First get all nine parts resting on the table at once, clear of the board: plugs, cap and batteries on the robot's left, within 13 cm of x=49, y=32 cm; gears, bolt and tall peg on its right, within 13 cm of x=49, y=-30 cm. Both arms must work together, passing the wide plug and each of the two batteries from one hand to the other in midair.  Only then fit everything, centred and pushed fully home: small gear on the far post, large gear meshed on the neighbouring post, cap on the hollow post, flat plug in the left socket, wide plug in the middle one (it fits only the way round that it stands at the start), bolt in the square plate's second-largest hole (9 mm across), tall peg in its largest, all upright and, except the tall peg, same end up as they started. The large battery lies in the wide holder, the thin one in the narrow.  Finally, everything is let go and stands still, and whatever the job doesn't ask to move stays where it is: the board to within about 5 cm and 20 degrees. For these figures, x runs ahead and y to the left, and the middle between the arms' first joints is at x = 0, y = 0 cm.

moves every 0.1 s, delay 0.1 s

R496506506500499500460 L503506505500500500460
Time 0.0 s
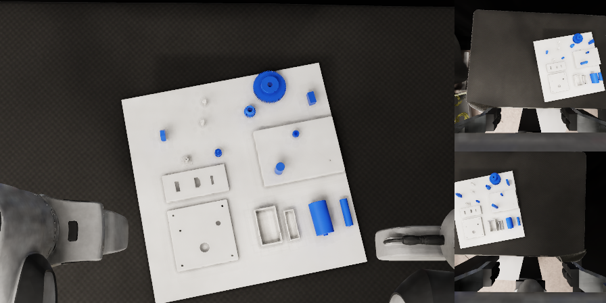C578 R576707262499600498600501500079e576621149 L449703267501600505600499501079e450621149

R492512511500498500460 L505513510500499500460
R484525523500496500473 L511527521499499500469
R476538532499495500494 L517541530498498500491
R466554544498493500507 L524558541497496500507
R459564553497492500500 L529570549495495500500
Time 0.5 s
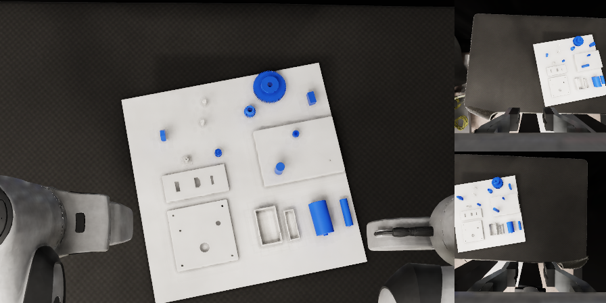C578 R573711268500600502600500503032e576619155 L451707272500600507600499501029e451619155

R455570560496492500500 L533577555494495499500
R453572564495492501500 L534579560494495499500
R452573567495493501500 L534579563494495499500
R452573568496493501500 L534579564495495499500
R453573568497493501500 L533579564495495499500
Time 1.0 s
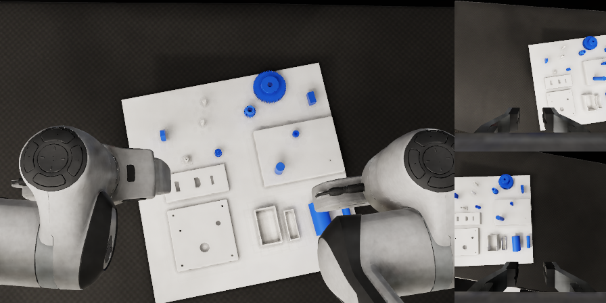C578 R558733286500600502599499516032e573615189 L460732289500600505600500506029e452615189

R454573567497493500500 L532579564496495500500
R458570563498494499500 L528575560497495501500
R462567559499494499500 L526571557498496501500
R469559550499495499500 L520561547498497501500
R476551542499497499500 L515551540499498502500
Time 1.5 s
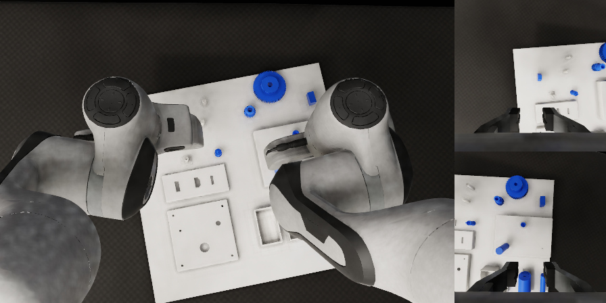C578 R543756307499600500597501525032e567626223 L471757309502600501599498511029e455626224

R484540532 L508539530
R489531524 L504530523
R493520516 L502519515
R496513510 L501512510
R497509506 L501508507
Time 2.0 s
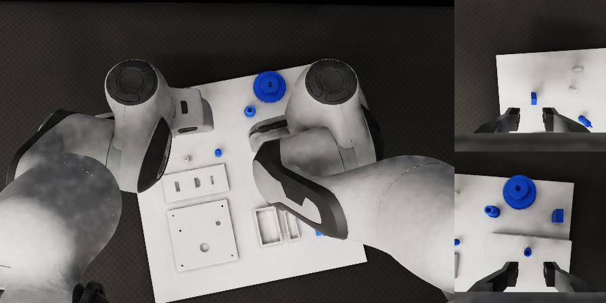C578 R538768316498600499596502527032e564636237 L474769318501600500599499512029e457636237

R497507504 L501506505
R497507503 L501506504
R497508503 L500507504
R497508503 L500508504
R497508503 L501508504
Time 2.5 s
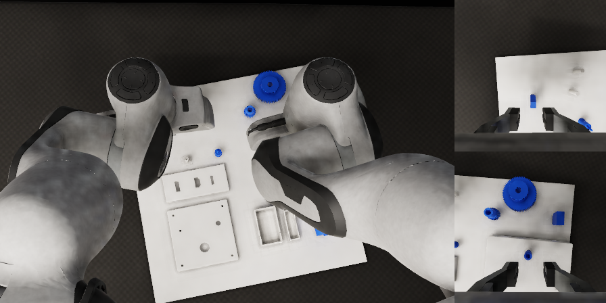C578 R538768317499600499596501527032e564637237 L474769318501600500599499512029e457636238

R498507503 L501507503
R500505503 L501505503
R501503503 L501504503
R501501502 L501503503
L501503502
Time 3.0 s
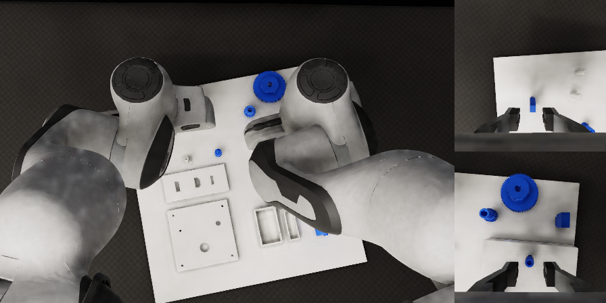C578 R537771318500600499596500527032e563639239 L474771319500600500599500512029e458637239

R499499500 L501503502
L500503501
L500502501
L500502501
hold
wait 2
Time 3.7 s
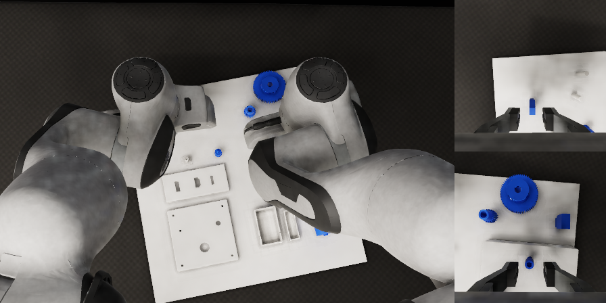C578 R537771318500600500596500527032e563639239 L474771320500600500599500513029e458638240

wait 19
R500502499 L500505499
R499506499 L500510498
R499508499 L501513498500501500500
R499511499 L501515497
R499511499 L501512498
R498511500 L500508500
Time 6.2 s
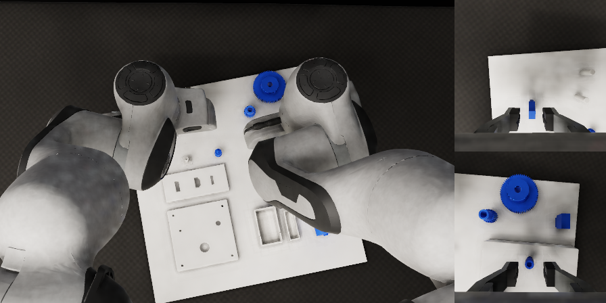C578 R537771318500600500596500527032e563639239 L475774319500600500599500512029e458639241

R498511501 L500505501
R498511502 L500503502
R499511502 L500502502
R499512502 L500502503
R499512503 L500503503
R499512503 L501503503
R499511503 L501503502
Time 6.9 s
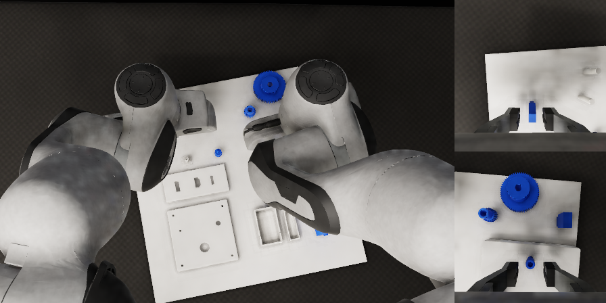C578 R537772318500600500596500527032e563640240 L475776319500600500599500512029e458640242

R499509504 L501503502
R499504505 L500503502
R499501505 L500502502
R499498504 L500502501
R500498502
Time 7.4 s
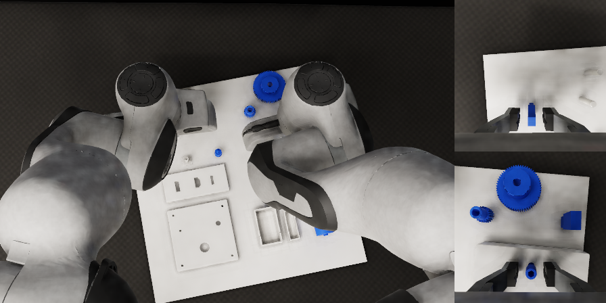C578 R536775319499600500596501527032e563642242 L475776320500600500599500512029e458641242

hold
R501499498
R502500498
R502500498
R501500498
R501499498
hold
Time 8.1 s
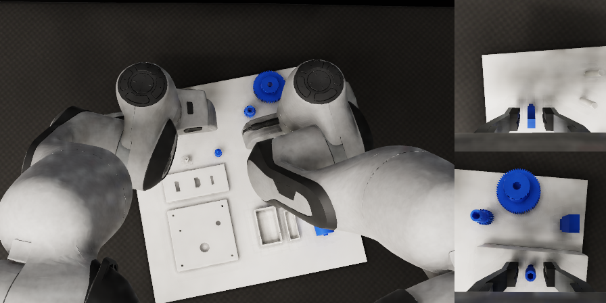C578 R536775319500600500596500527032e562642242 L475777320500600500599500512029e458641243

hold
hold
R500499499500499500485 L500499500500501500482
R500499499500499500485 L500500500500501500482
R500499499500499500490 L500499500500500500489
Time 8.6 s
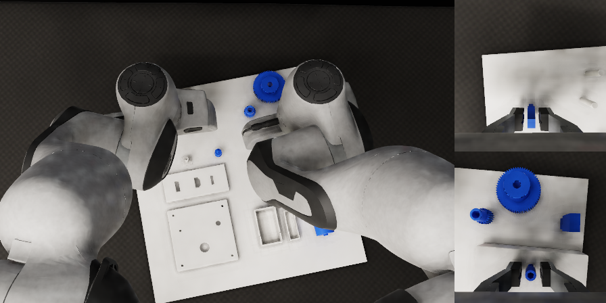C578 R536775319500600500596500527018e562642242 L475777320500600500599500512014e458641243

hold
L499491496
L499483493
R500499499500500500495 L491468487
R500499499500500500495 L484454480
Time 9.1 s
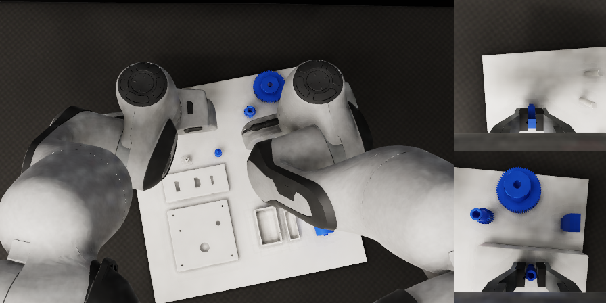C578 R536775319500600500596500527012e562642241 L475776320500600501599500512009e458640242

R501492496 L462459461499498500500
R502485493 L442469443
R502476493 L427486429498497499500
R502468493 L422498423499496498500
R509460489500501500500 L427505426500496498500
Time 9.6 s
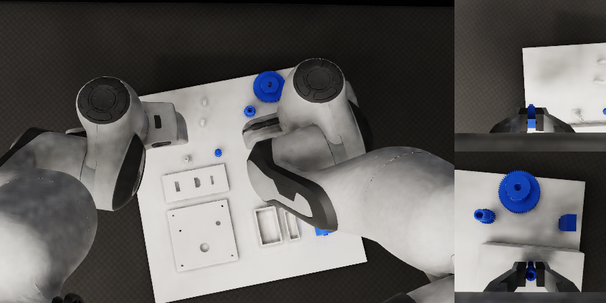C578 R536772319500600500596500527011e563640240 L459768309498600501599502514009e453632233

R516455485500503500500 L433508431500496498500
R540467474500509501500 L448510446500497498500
R562482463500514501500 L459512460500497498500
R580500454500518502500 L477512478
R586512450501520503500 L489514492
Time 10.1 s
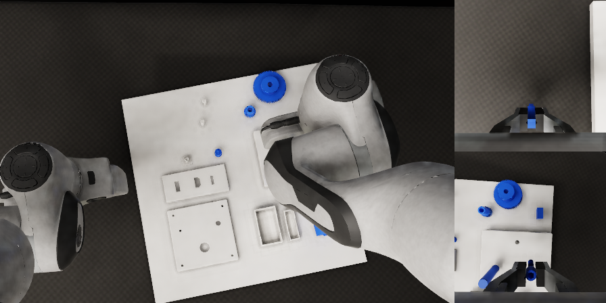C578 R547762314503600499598497521011e567632232 L436774289499600500598501518009e444629228

R582518452501520504500 L498512498
R575520456502519504500 L501510500
R559520468502515503500 L501508500
R546520479502512503500 L500506501
R526519493502508503500 L500505500
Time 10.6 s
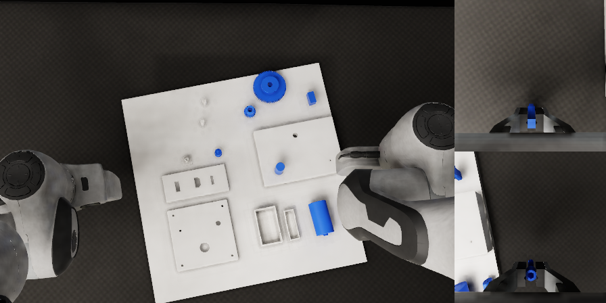C578 R578769299502600498600498498011e576629229 L434776288499600500598501518009e442630230

R513521504503504503500 L500504500
R504518508502502502500 L500505500
R500516508502501502500 L500505500
R500512509502501502500 L500505500
R500509509502501502500 L500505500
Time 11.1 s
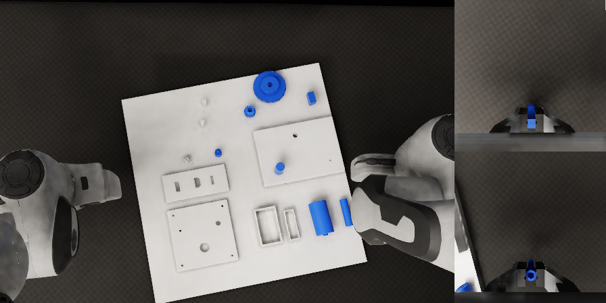C578 R583773297502600498600498494011e578631231 L433777288499600500598501519009e442630230

R500508509502501502500 L500504500
R501508508502501502500 L500502501
R500508507 L500501501
R500507505
R500505504 L499500501
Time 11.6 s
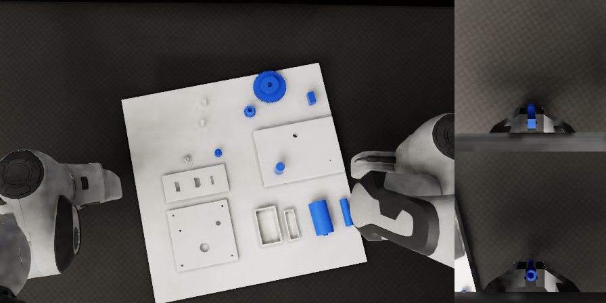C578 R583775299501600499600499494011e578632233 L434778288500600500598500519009e442631232

R500504503
R500503503
R500502502 L499501500
R500502501
R501501501
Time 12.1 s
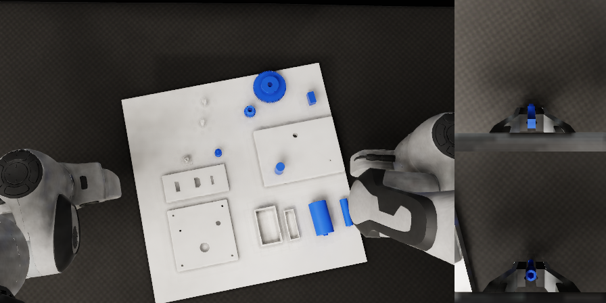C578 R583776300500600499600500494011e578633234 L433778289500600500598500519009e442631232

R501501501
hold
R501501501
R501502501
hold
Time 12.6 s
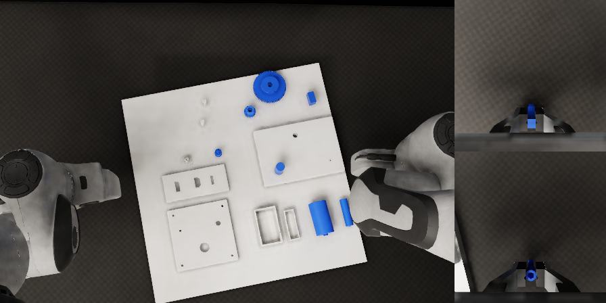C578 R584776300500600500600500494011e579633234 L433778289500600500598500519009e442631232

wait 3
R500500500500500500521
R499500500500500500521
R499499500500500500514
hold
R499490497
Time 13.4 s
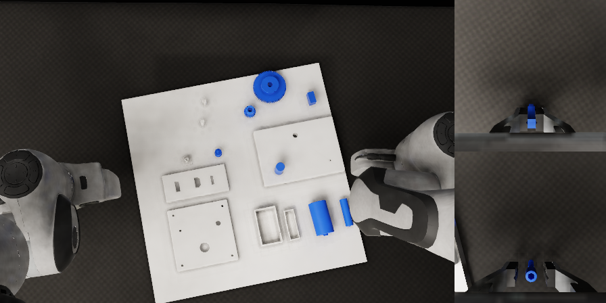C578 R584777300500600500600500494032e579633234 L433778289500600500598500519009e442631232

R499482493
R499463494
R498444494
R479435507500497500500
R460434518499493500500
R440453530499489500500
R428475539499487499500
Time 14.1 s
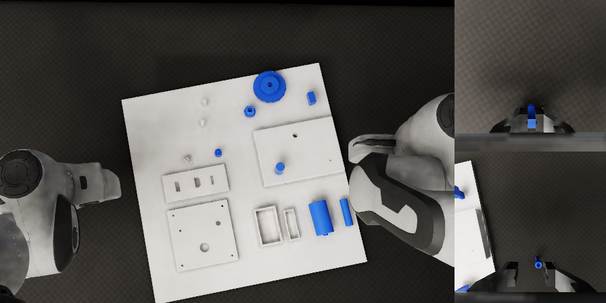C578 R578763305499600501600501498032e577629228 L433778289500600500598500519009e442631232

R424495545499487498500
R426509549498488497500
R429517553498488496521
R432520557498488496521
R438521556498488495513
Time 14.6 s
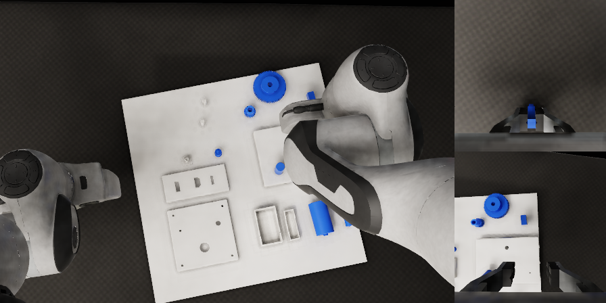C578 R548760321496600502599504516047e569633234 L433778289500600500598500519009e442631232

R443520555498489495500
R456519548499492495500
R467519541500494495500
R481517531500496494500
R491515523500498494500
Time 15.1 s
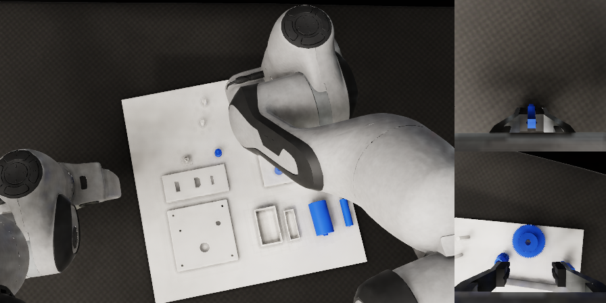C578 R527769338495600500596505528054e561649247 L433778289500600500598500519009e442631232

R498507515500499494500
R501500509500499494500
R502495505500499494500
R502492503500499494500
R502492502500499494500
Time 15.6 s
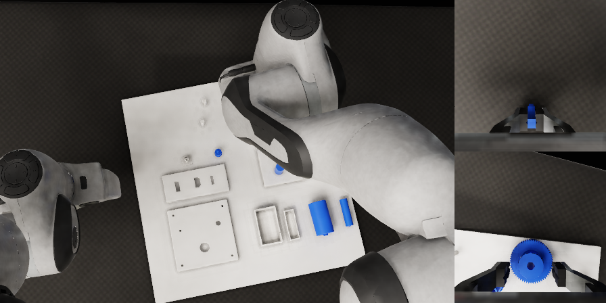C578 R525774342495600500596505529054e560656251 L433778289500600500598500519009e442631232

R502493501500499494500
R501494501500500495500
R501495501500501495500
R501496501500501495500
R500497501500501496500
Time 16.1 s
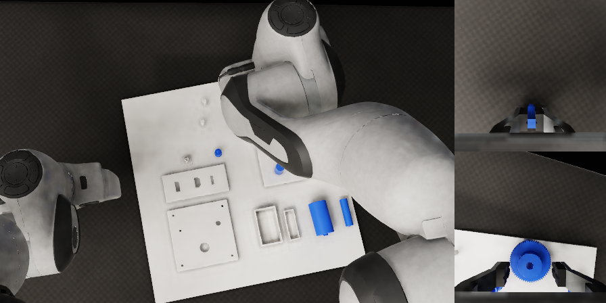C578 R525773343497600500595503530054e559656251 L433778289500600500598500519009e442631232

hold
hold
R502500501
R502501501
hold
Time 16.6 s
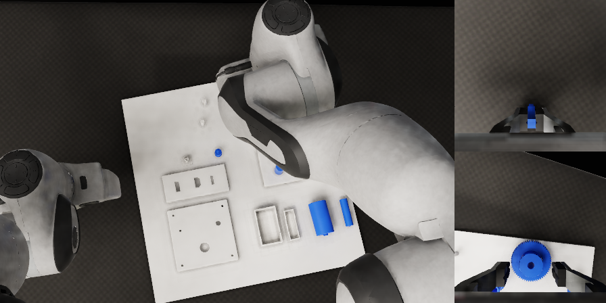C578 R525772343499600500596501530054e559656251 L433778289500600500598500519009e442631232

hold
hold
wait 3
R500503500
R500506499
R500507498
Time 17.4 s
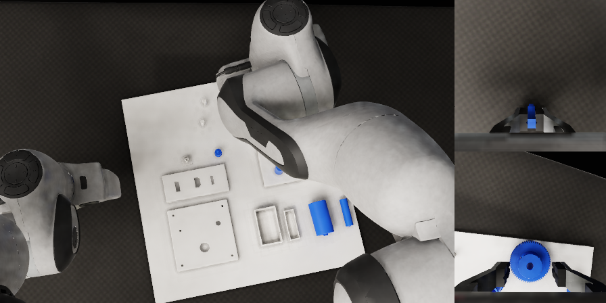C578 R525773343500600500596500529054e558656251 L433778289500600500598500519009e442631232

R500508498
R500506500
R499504501
R499502502
R499501503
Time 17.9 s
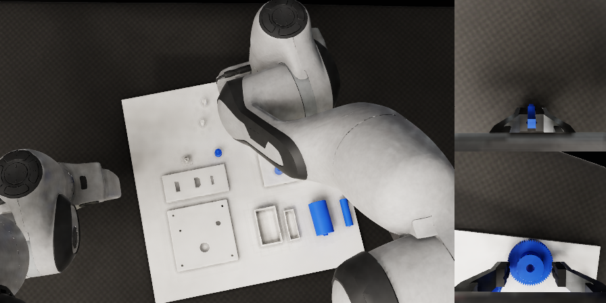C578 R525775342501600498596500529054e558657251 L433778289500600500598500519009e442631232

R499501503
R499501502
R499501502
R499502502
R500502501
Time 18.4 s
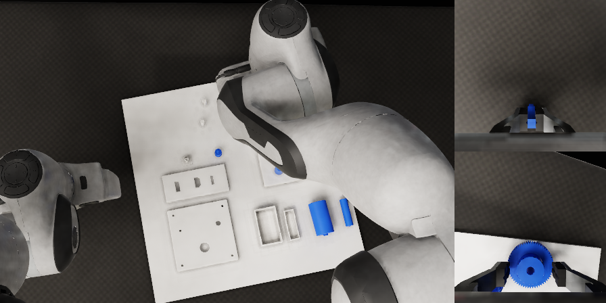C578 R525775343500600499596500529054e558657251 L433778289500600500598500519009e442631232

R500502501
hold
hold
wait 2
R500500501500500500481
R500500500500500500481
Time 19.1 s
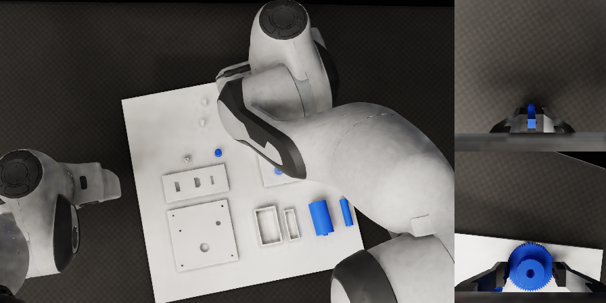C578 R525776343500600500596500529047e558658252 L433778289500600500598500519009e442631232

R500500500500500500488
hold
R501493496500500500490
R502486493500500500491
R502468493500500500491
